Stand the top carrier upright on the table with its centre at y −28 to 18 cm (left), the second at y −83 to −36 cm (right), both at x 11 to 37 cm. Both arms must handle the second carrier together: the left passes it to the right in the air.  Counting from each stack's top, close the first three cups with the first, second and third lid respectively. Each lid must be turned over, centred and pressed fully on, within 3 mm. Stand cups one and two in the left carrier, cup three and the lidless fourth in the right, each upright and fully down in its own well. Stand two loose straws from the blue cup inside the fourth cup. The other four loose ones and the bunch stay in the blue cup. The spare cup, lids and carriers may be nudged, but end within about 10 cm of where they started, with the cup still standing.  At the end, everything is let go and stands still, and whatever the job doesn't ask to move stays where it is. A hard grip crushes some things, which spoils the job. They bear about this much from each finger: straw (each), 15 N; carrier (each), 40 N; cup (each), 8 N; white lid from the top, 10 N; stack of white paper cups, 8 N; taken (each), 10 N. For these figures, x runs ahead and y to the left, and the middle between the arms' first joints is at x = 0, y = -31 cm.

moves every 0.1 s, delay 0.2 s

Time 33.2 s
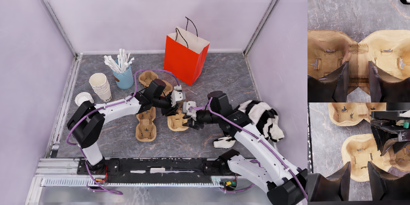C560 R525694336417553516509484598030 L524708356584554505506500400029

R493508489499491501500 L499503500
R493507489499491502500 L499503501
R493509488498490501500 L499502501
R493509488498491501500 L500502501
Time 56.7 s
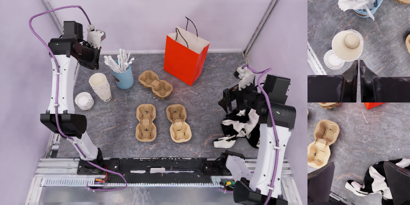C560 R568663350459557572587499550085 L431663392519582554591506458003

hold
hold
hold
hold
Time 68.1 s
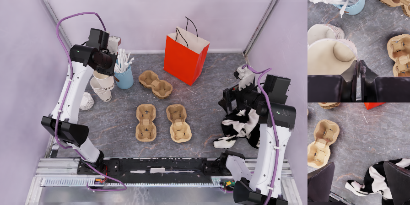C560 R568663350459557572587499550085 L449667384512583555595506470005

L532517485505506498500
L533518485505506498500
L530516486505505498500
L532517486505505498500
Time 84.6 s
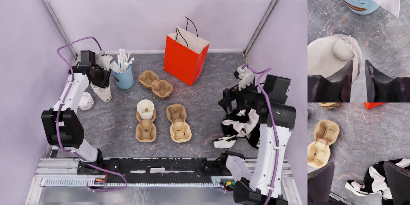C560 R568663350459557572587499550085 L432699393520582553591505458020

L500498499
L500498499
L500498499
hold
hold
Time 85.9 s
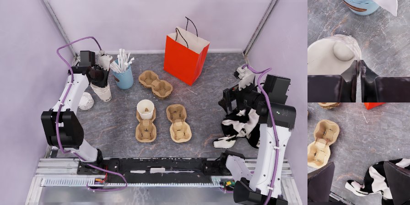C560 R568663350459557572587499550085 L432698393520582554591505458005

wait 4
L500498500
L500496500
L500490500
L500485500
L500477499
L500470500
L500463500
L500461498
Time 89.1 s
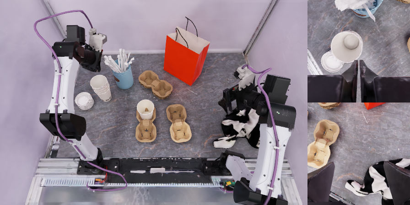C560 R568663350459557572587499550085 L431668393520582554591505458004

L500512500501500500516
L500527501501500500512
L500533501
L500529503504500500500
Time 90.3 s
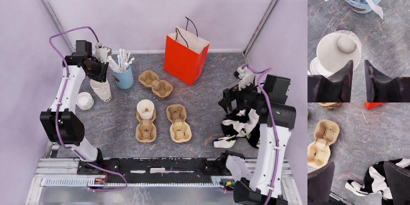C560 R568663350459557572587499550085 L432687393520584551591504458019

L499503501504500500500
L499503500504500500500
L500501500504500500500
L500499500504500500500
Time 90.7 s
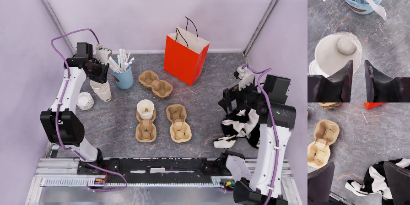C560 R568663350459557572587499550085 L432689393520584551591504458019

L500497500504500500500
L499496500504500500500
L499496499503500500500
L500496499
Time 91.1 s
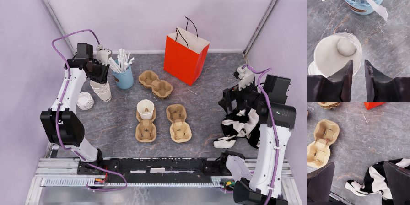C560 R568663350459557572587499550085 L432690393520583552591505458019

L500497500
hold
L499503500
L500502500
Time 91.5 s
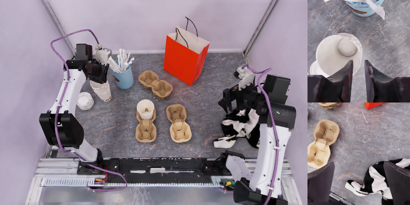C560 R568663350459557572587499550085 L432689393520582554591506458019

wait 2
L500504500
L500508500
L500514500
L501516500
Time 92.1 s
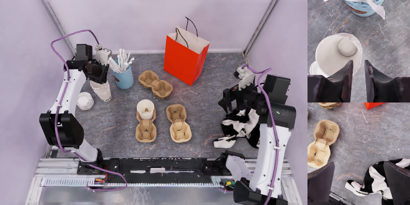C560 R568663350459557572587499550085 L432689393520582554591506458019

L501514501
L501508502
L500505503
L500505503
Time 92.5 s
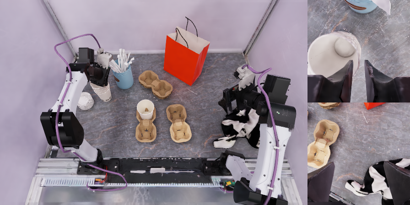C560 R568663350459557572587499550085 L432695392520583552591505458019

L500505502
L500506501
L500503501
L500501502
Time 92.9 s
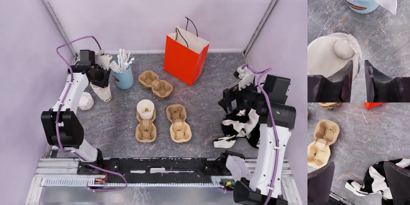C560 R568663350459557572587499550085 L432698392520583553591505458019

L500499502
L500498501
hold
L500498500
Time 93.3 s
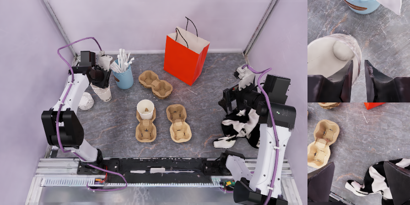C560 R568663350459557572587499550085 L432699393520582553591505458019

L500497500
L501497500
L500497500
L500498500
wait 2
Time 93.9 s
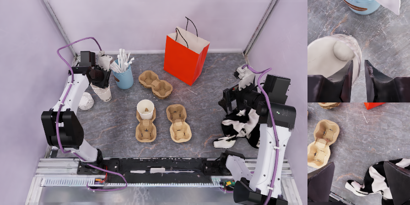C560 R568663350459557572587499550085 L432699393520582554591505458019

hold
L500500500500500500487
L500500500500500500487
L500500500500500500492
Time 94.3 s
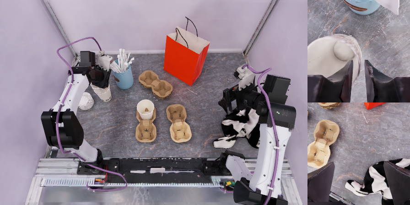C560 R568663350459557572587499550085 L432699393520582554591506458017

hold
hold
hold
hold
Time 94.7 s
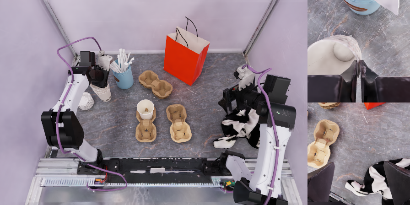C560 R568663350459557572587499550085 L432699393520582554591506458005

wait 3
L500498500
L500497500
L500491500
L500485499
L500478499
L500471500
L500465499
L500462498
L501457496
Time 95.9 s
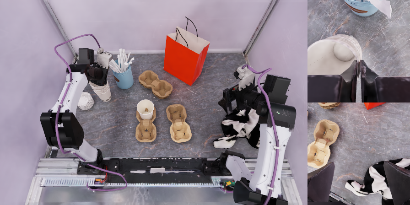C560 R568663350459557572587499550085 L432693393520581555591506458005

L501456495497500500500
L501460494495500500500
L501468493493500500500
L501482492491500500500
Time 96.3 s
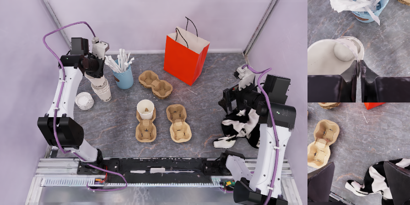C560 R568663350459557572587499550085 L431676394520578560591509459005

L501492492490500500500
L501503492491500500500
L501507494492500500500
L502509496494500500500
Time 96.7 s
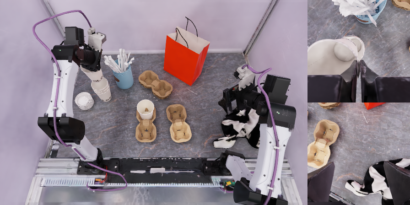C560 R568663350459557572587499550085 L431666394520578559591508459005

L502507499495500500500
L501506501496500500500
L501506501496500500500
L501505502
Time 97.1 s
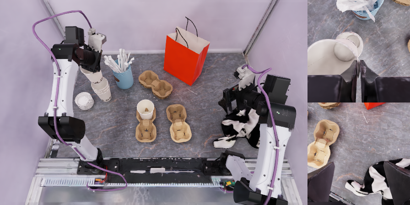C560 R568663350459557572587499550085 L431667392520580556591507458005

L501503501
hold
hold
hold
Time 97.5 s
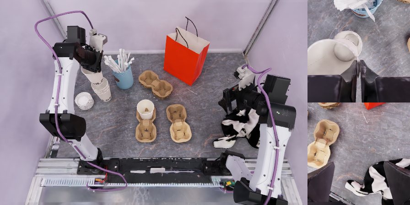C560 R568663350459557572587499550085 L432669392520582553591505458005

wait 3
L503500493501501500500
L505500485501502500500
L511501471501504500500
L514499460502505500500
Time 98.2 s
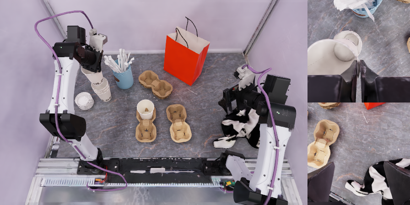C560 R568663350459557572587499550085 L432669392520582553591505458005

L515495458504505500500
L515494459505505500500
L515499461505505500500
L516504462503505501500
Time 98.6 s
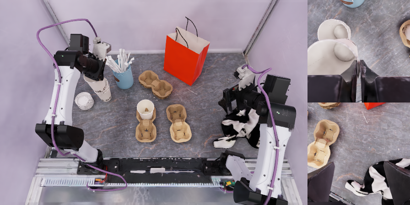C560 R568663350459557572587499550085 L436669380523583551588505453005

L517507462503506501500
L518506463503505500500
L517507464502505500500
L519509465502504500500
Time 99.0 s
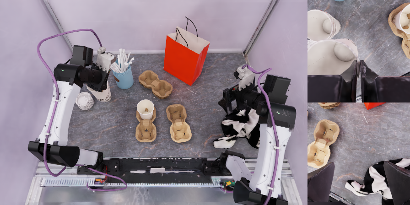C560 R568663350459557572587499550085 L442670367526582551585506447005

L522511466502504500500
L522514466501504500500
L524515469502504500500
L525516473502503500500
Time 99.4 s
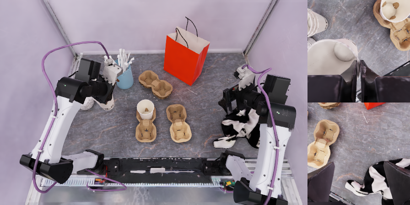C560 R568663350459557572587499550085 L450672354530582549580507440005

L526517475502502500500
L527519479502501500500
L529520482503501499500
L529520485503500499500
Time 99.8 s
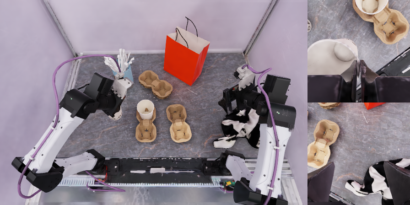C560 R568663350459557572587499550085 L459676343534582546573508433005

L531521488503500499500
L533521490504500498500
L535523492504500498500
L538526493503501499500
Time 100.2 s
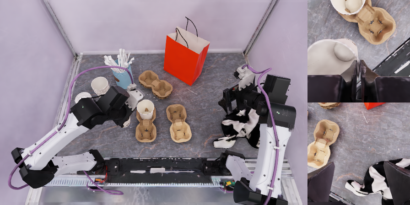C560 R568663350459557572587499550085 L468682335536582544568508428005

L538526496503501499500
L536525498503500499500
L528520500503499498500
L523517502503499498500
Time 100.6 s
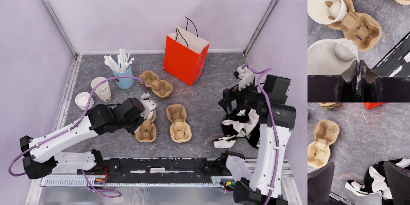C560 R568663350459557572587499550085 L479688330538582542564509424005

L519516503503499498500
L516517502503500499500
L514517501
L511515502
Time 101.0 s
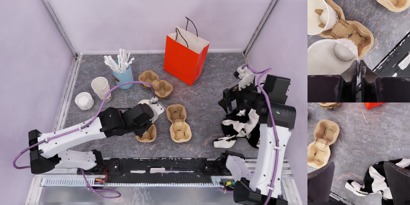C560 R568663350459557572587499550085 L487693329540581542563509423005

L510513503
L507512503
L505513503502499500500
L503514503
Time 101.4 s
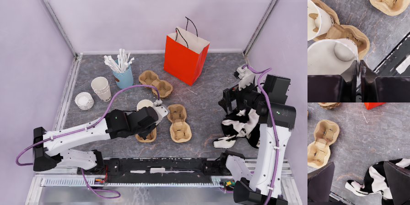C560 R568663350459557572587499550085 L490695329541581542562509422005

L502515503
L502513503
L501511503
L501509503
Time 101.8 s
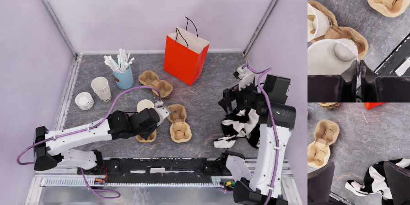C560 R568663350459557572587499550085 L491697328541581542562509422005

L499509503
L499509503
L498509503
L499507502
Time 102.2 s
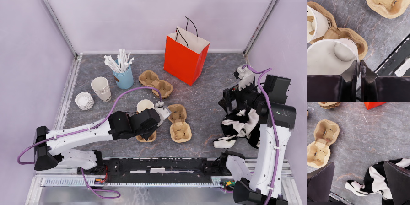C560 R568663350459557572587499550085 L492698329542580543562509422005

L500503502
hold
hold
hold
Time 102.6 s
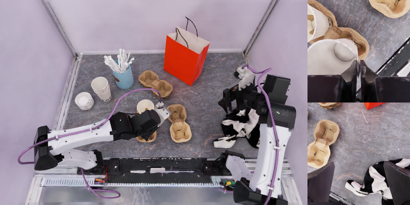C560 R568663350459557572587499550085 L492700329540580544562511423005

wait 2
L499504499
L499507498
L500514498
L501516499
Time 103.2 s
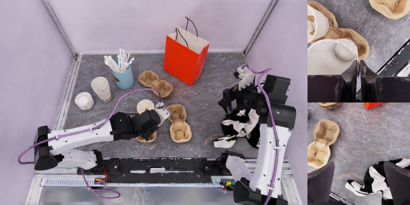C560 R568663350459557572587499550085 L492700329540580544563511423005

L502513500
L503510501
L504508501
L504508501
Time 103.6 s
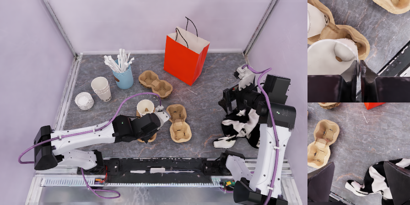C560 R568663350459557572587499550085 L491706328539581543562512423005

L503508501
L503507501
L503507501
L502505501
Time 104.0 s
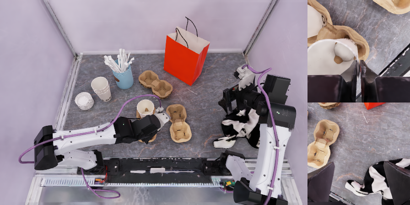C560 R568663350459557572587499550085 L491709329539581544562511423005

L502503501
L502502501
L502501501
hold
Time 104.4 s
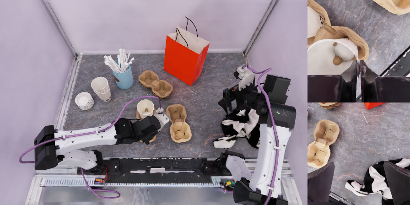C560 R568663350459557572587499550085 L491711329540581544562511423005

hold
hold
hold
L500500500
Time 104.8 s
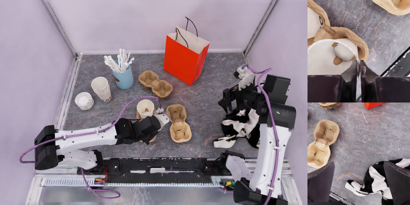C560 R568663350459557572587499550085 L492711329540580544562511423005

L500500499
L500500498
L500500497
L500500496
L499500495
L499500496
L498500496499500500500
L498499498
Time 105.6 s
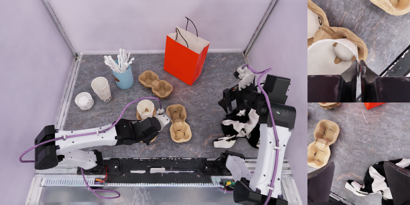C560 R568663350459557572587499550085 L492711328541580544562511423005

L498499498
L498499498
L498499498
L498499498
L498499498
L498499498
L498499498
L499499499
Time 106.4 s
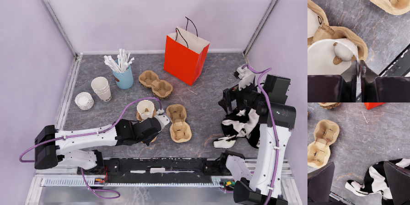C560 R568663350459557572587499550085 L492711328540580544563511423005

hold
hold
hold
hold
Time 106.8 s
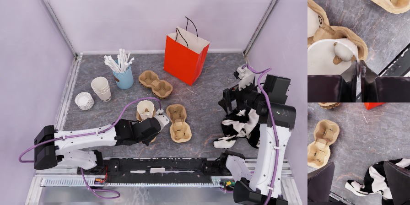C560 R568663350459557572587499550085 L492711327540580544563511423005

hold
L500500500500501500516
L500500500500501500516
L500500500500500500513
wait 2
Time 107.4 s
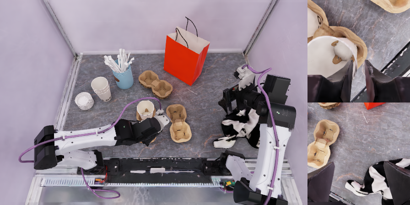C560 R568663350459557572587499550085 L492711327541581543562510422020

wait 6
L500495501
L500490501
L500477501
L502463501
L502458504
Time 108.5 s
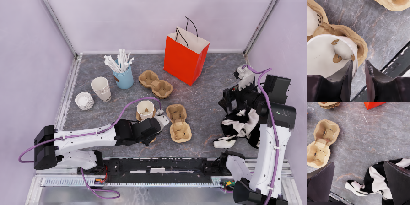C560 R568663350459557572587499550085 L491711327539581542562510422020

L499462505
L485476515500497500500
L475485524500495501500
L469489533500494500500
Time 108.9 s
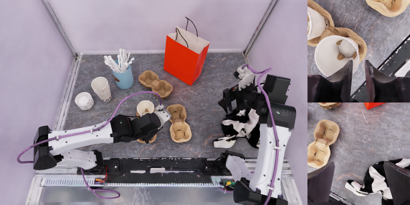C560 R568663350459557572587499550085 L492701327541580543563510423020

L469490534500496499500
L474493529499498499500
L474496528499499500500
L474498527499499501500
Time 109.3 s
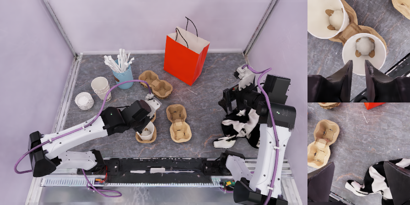C560 R568663350459557572587499550085 L482697338536580548571509430020

L476498526499500500500
L475496527499499500500
L476495528500500499500
L478494528500500499500
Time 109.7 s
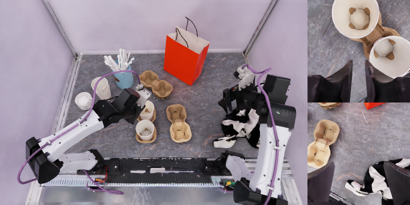C560 R568663350459557572587499550085 L472697348532581549576509436020

L478492531500500498500
L480491534500500498500
L482491534501500498500
L481491534501500498500
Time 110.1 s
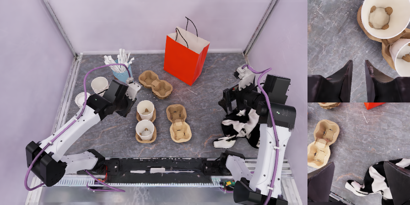C560 R568663350459557572587499550085 L462698356528582550580509441020

L481491535501500498500
L481489536502499497500
L480489537502499498500
L479490537502499497500
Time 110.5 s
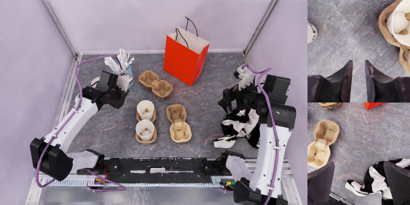C560 R568663350459557572587499550085 L453697366525583550584508446020

L481489536502499497500
L479490537502499497500
L480490536502499498500
L481491535502499498500
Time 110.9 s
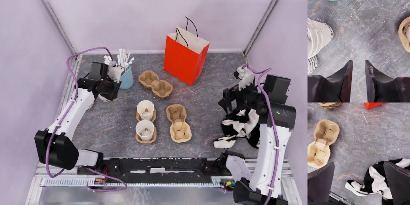C560 R568663350459557572587499550085 L444696376522583552587507452020

L488493526
L491494521501501498500
L493494518
L492494520502501498500
